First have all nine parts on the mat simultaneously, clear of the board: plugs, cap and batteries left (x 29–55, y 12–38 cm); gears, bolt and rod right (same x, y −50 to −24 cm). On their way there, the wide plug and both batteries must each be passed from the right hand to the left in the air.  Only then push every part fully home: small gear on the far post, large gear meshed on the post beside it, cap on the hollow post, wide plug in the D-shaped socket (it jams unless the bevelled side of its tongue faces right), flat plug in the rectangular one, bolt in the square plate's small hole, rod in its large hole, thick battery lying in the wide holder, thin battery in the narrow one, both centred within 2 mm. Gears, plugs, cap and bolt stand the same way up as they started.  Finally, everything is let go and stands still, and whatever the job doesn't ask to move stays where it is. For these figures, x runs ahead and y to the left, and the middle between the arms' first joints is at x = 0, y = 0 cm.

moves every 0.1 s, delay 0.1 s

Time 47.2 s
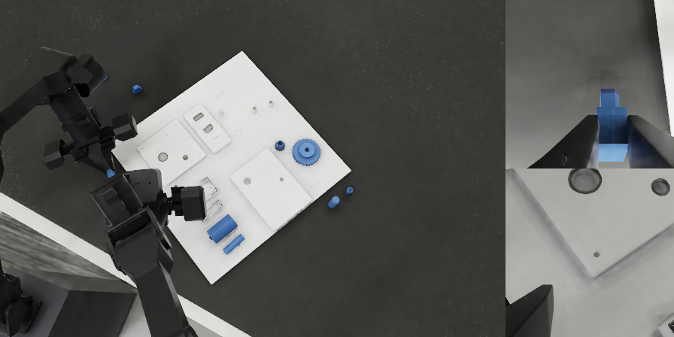C573 R453708300502581559600498500049 L421714313526582449592495538009

R519505480491523506500
R520504479491524506500
R520502478492524505500
R520501477493525504500
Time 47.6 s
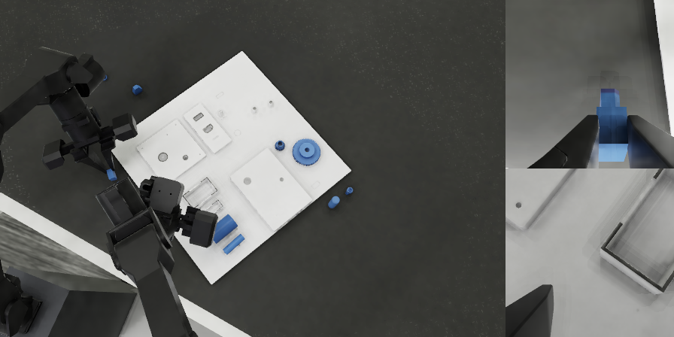C573 R459710293512587548596503471049 L421714313526582449592495538009

R520500477494524503500
R519498479495523502500
R518497480496521501500
R516497482497519500500
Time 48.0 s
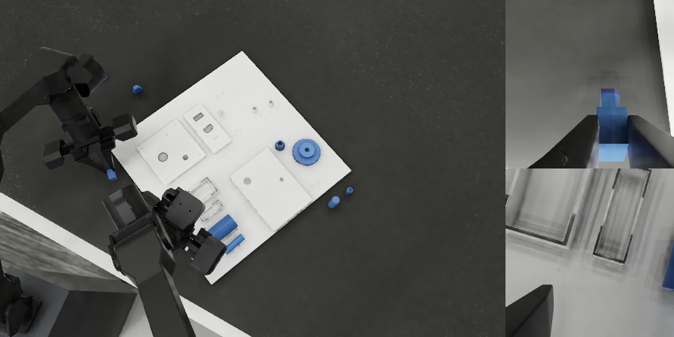C573 R467709284523591535581502441049 L421714313526582449592495538009

R514497484498517500500
R511497488499514500500
R508497491499510499500
R505498495500506499500
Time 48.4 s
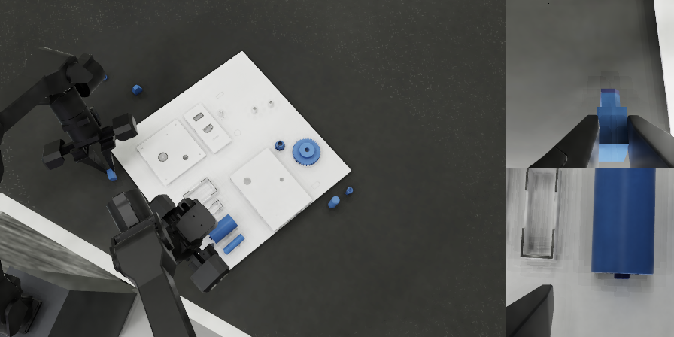C573 R472708279531591527566500425049 L421714313526582449592495538009

R502498499
hold
hold
hold
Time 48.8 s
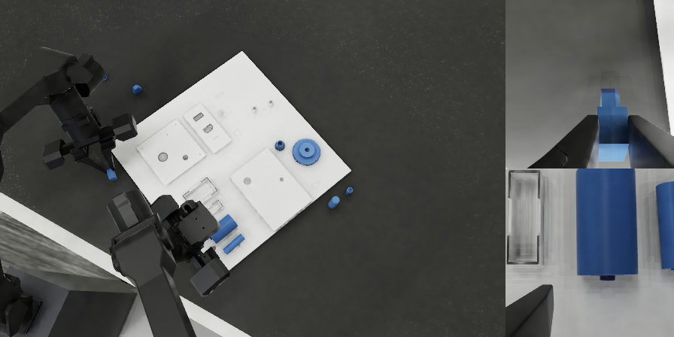C573 R473707278532591526563500423049 L421714313526582449592495538009

hold
R502505501 L500503500498500500500
R503510503500499500500 L501507500497500501500
R505514504 L500508500496500501500
R504514504 L499508500496500501500
R505514504 L499507500
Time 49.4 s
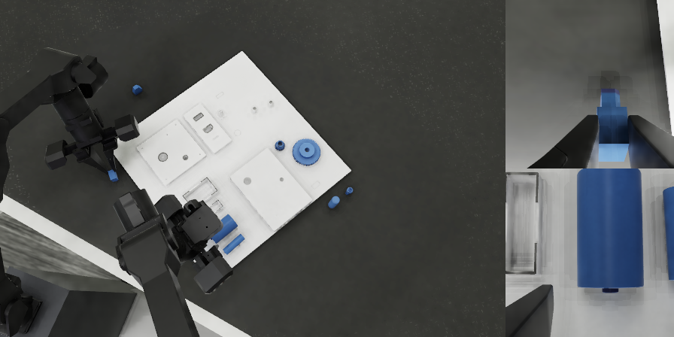C573 R475712279532591526564500423049 L421717313525580445592498539009

R505514503 L501506500
R504514503 L501503500
R504514503
R503508503
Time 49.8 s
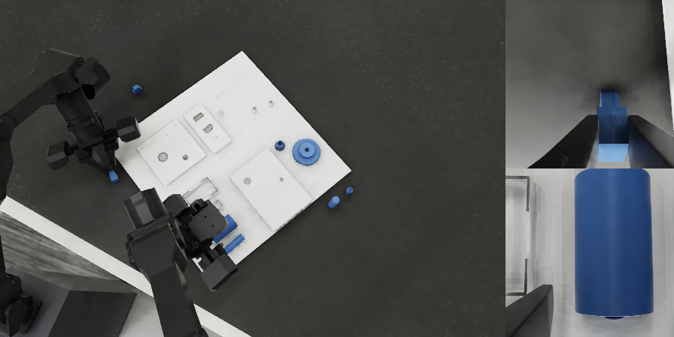C573 R476717281532591526564500423049 L421718313525579445592498539009

R502505502 L500501500500500500516
R501504501 L500501499500500500516
R501504500500499500475 L499499499500500501509
R501502500500499500475 L499496500
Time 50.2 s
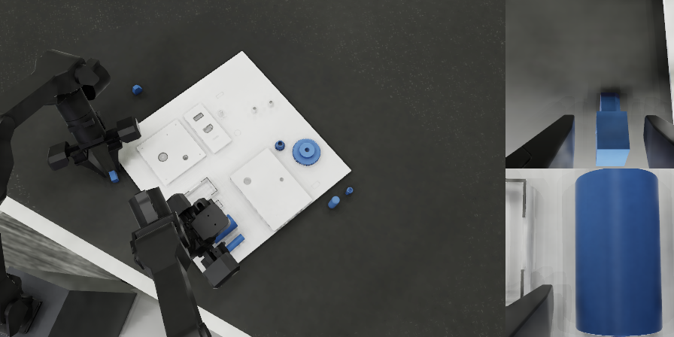C573 R477718281532591527564500423035 L421718313525579444592499539023

R500501499500500500489 L500493501502500500500
R500500499500500500495 L500491501503500499500
R500501500500500500494 L500493500
R501495500499500500494 L500493500502500499526
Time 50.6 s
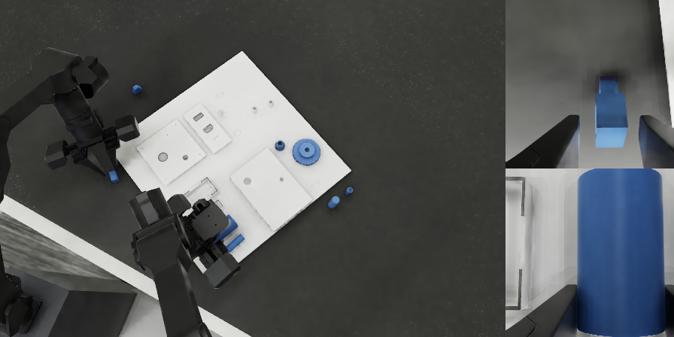C573 R477718281532591527564500424030 L421716313525581446592497539023

R500489500500500500504 L500492500503500499526
R500490500 L500493500503500499512
R500494499 L500497500
R500495500
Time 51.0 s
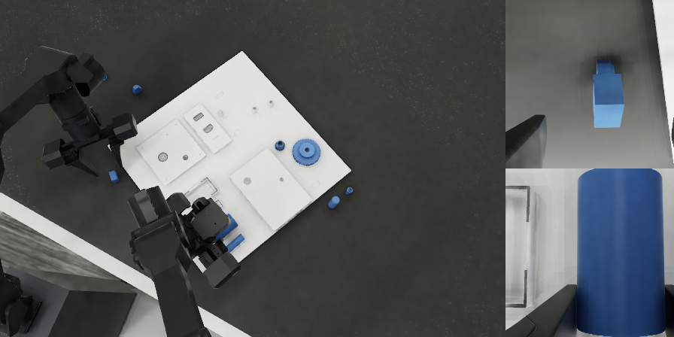C573 R477716281532591527564500423030 L421714313525582449592496539049

R500495500
R500495500
R500496500
R500495500
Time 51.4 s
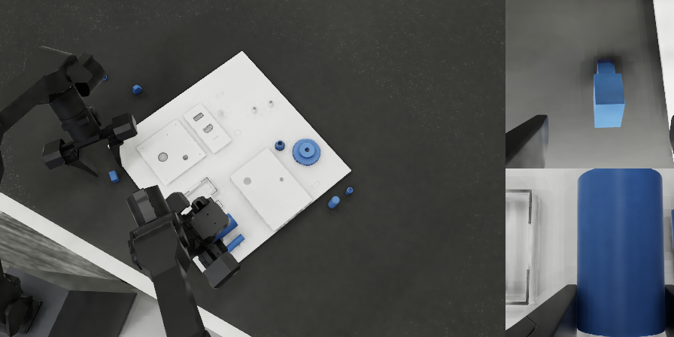C573 R477713281532591527564500424030 L421714313526582449592495539048

R500495500
R500495500
R500495500
R500495500
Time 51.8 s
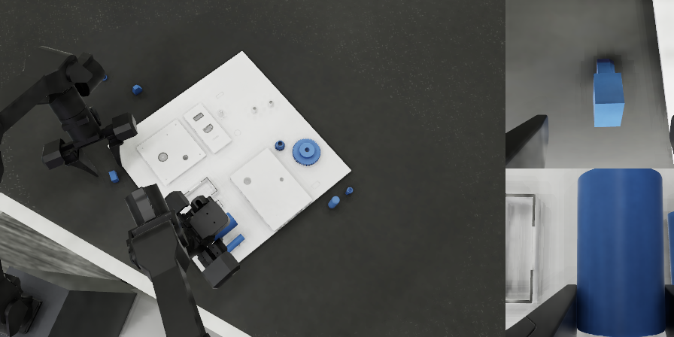C573 R477712281532591527564500424030 L421714313526582449592495539048

R500495500
R500497500
hold
hold
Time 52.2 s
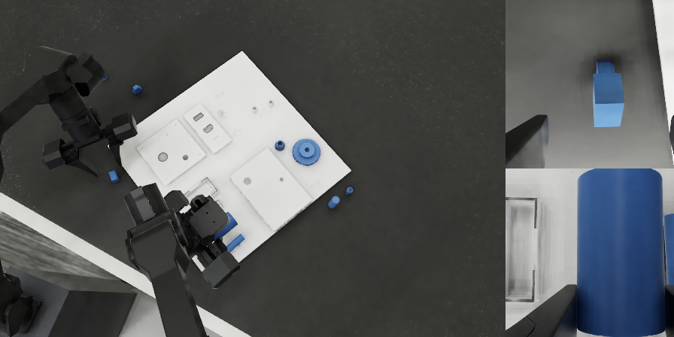C573 R477710281532591527564500424030 L421714313526582449592495539048

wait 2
R499500502500499500500
R496500504500495500500
R493500507500491500500
R488500510501486500500
R484500513501482499500
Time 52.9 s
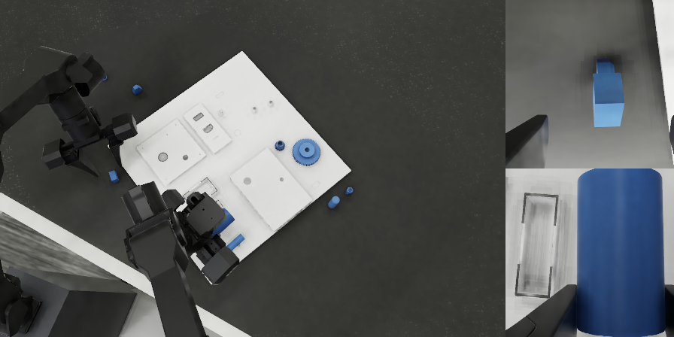C573 R474710284528591530573500431030 L421714313526582449592495539048

R481500515502479498500
R479499516503477498500
R478498517504475498500
R477497517504474496500
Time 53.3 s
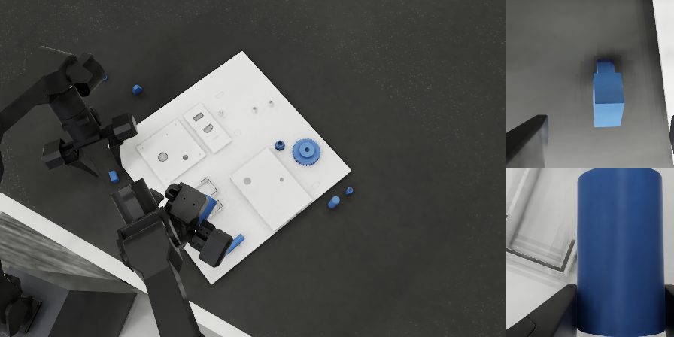C573 R467710289520589540588501453030 L421714313526582449592495539048

R476496517505474495500
R476495516506474495500
R476494516506475494500
R477494514506477494500
